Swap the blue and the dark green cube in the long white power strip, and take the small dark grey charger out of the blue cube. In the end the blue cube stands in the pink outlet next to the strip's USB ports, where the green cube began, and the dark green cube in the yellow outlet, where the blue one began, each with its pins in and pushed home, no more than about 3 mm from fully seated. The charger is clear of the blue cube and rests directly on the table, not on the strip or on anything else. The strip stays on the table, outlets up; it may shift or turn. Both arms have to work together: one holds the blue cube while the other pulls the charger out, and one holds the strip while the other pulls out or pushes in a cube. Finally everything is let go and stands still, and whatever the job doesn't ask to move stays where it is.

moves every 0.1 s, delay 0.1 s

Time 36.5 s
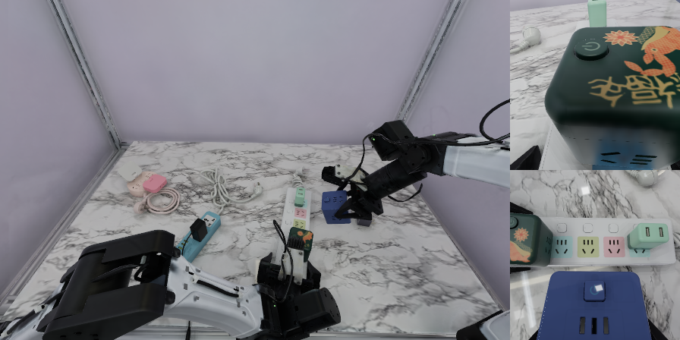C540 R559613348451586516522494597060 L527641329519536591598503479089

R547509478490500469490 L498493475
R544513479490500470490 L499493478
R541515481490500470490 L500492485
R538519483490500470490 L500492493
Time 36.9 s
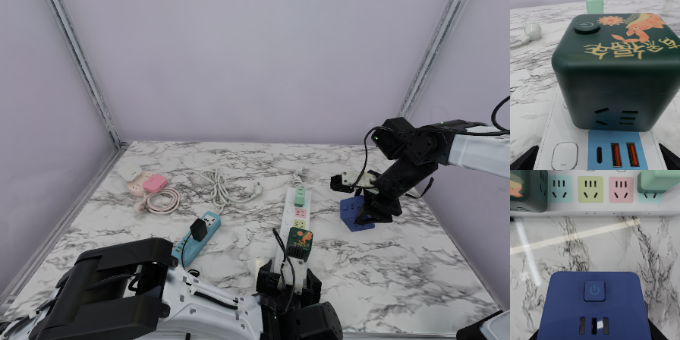C540 R570615344472595512523494597060 L527641324520536591598502478089

R535521484490500469490 L499492498
R531524484490500469490 L500492498
R529525484490501469490 L500491498
R527528485489503470490 L501492498
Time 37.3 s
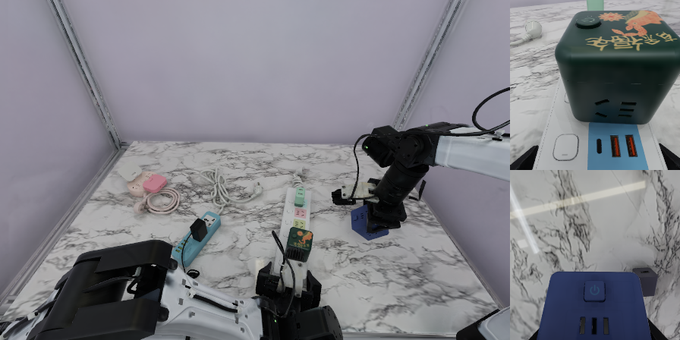C540 R577621342499600507520494598060 L526641323519536591598502479089

R526531484488503470490 L502492499
R522531484488503472490 L504493499
R519529483489502474490 L504494499
R517523484490501478490 L504495499
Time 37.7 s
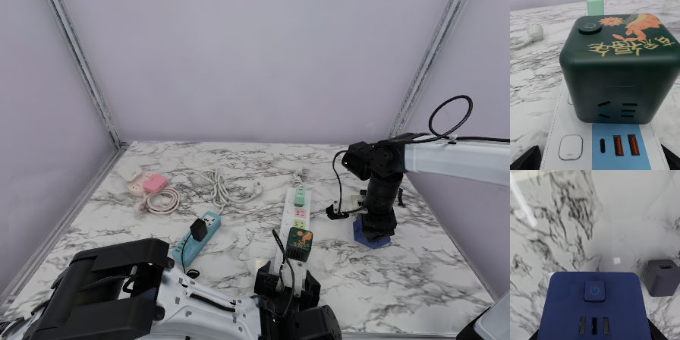C540 R580630341520598500521496598060 L526640323519536591597504478089

R516518484491501481490 L503497499
R516512485492501485490 L503499499
R515508486493500487490 L503499500
R514504486493500489490 L502499500
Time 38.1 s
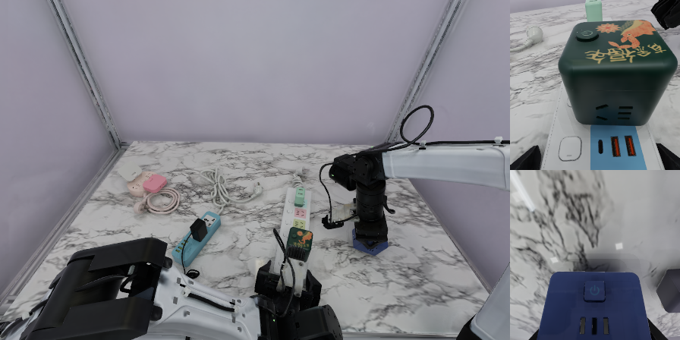C540 R581634340528596497522497598060 L526640323520536591597504477089

R514503486493499490490 L502499500
R513503486493499490490
R513502486493499491490
R513502486493499491490
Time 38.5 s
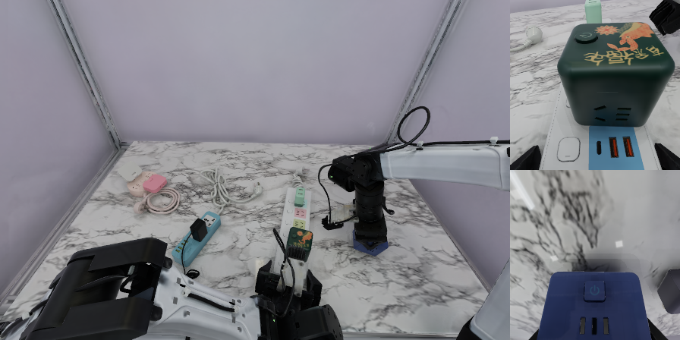C540 R581634340530595497522497598060 L527639323520536591597503477089

R512501487494499492490
R510500488495500494490
R507499491496500496490
R504499495498500498490
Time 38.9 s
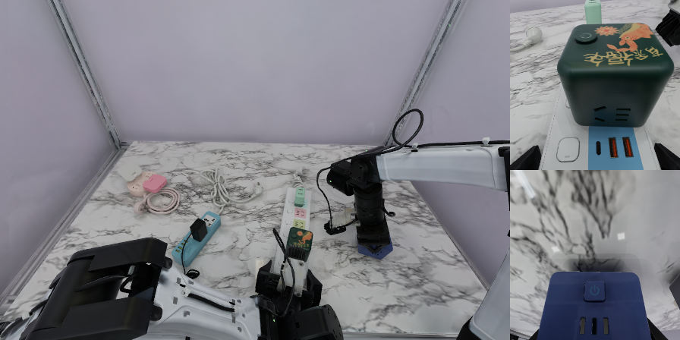C540 R584635337536593493521500598060 L527639323520536591597503477089

R502500498
hold
hold
hold
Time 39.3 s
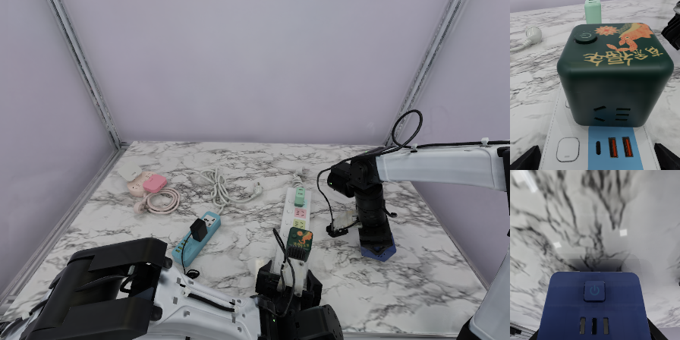C540 R585635337537593491521501598060 L527639323520536591597503477089

R498500501
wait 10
R499500501500500501525
R499500501500500500525
R500500501500500500524
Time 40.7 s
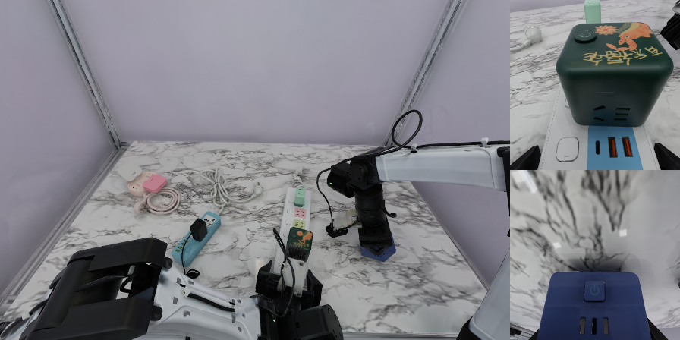C540 R584635337537593492521500598082 L527639323520536591597503477089

R500499501
R500500501
R500500501
R500499501
R500485500
R500470500
R500458501
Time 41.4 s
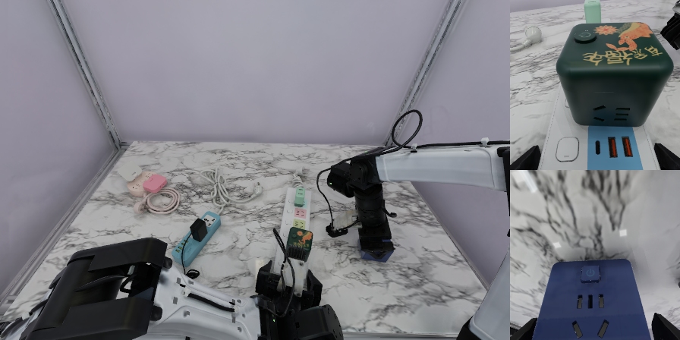C540 R584633337537593491521501598083 L527639323520536591597503477089

R494456499501500509500 L500500500500498499500
R489459495502500517500 L500501500501497498500
R485465492502500524500 L500501500501497498500
R480467494503499528500
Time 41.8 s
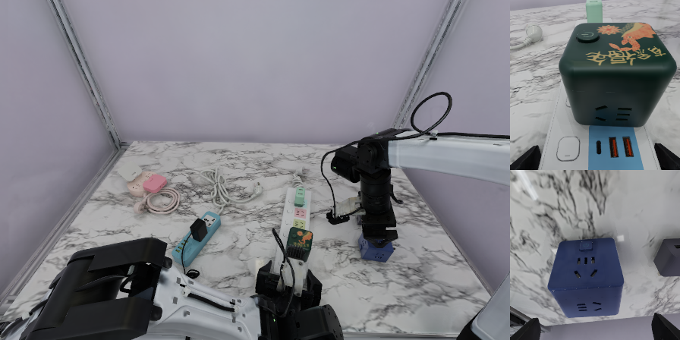C540 R581622337527596495522499598083 L527639323520536591598500478089

R476471496505499530500
R472475497506499531500 L499502500
R468479498508498532495 L500502500
R466484498508498533495 L499502501
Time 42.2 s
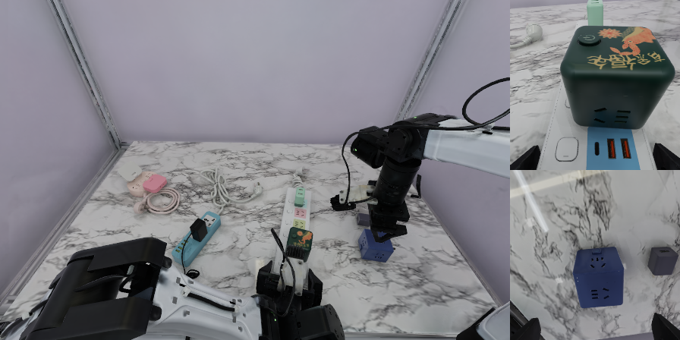C540 R576614336501600501523498597082 L527638323520536591598499479089

R464491497508498533495 L498504501502499502460
R462492498509498533500 L497506501501499502460
R460494501510498534500 L498508501501500502460
R458493503511499535500 L498507501501500502460
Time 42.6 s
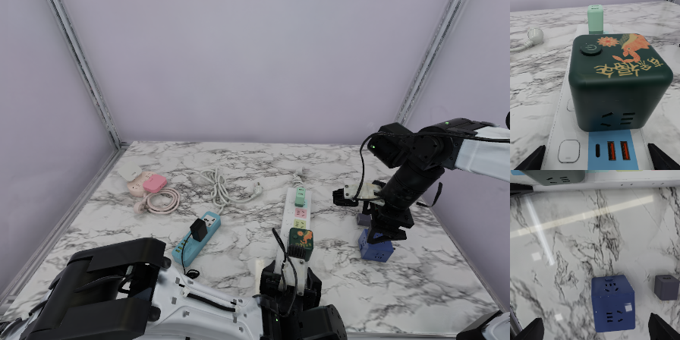C540 R568613332476597506523500597078 L527638323520535592598499479078

R457494505512500535500 L498507501501500502460
R456494506512500536500 L498507501
R456494508513500536500 L498507501
R455493510513499537500 L498507501
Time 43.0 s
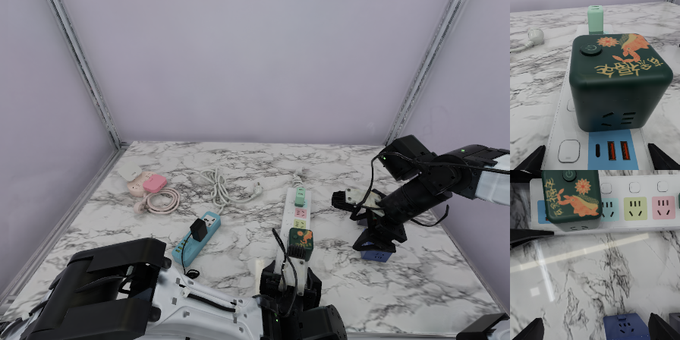C540 R560616330451586513525499597078 L527637323520534592598499480078

R455491512514499537500 L498507501
R455489513515498538500 L498507501
R462490511513498532500 L498507500
R469490508511497526500 L498507499
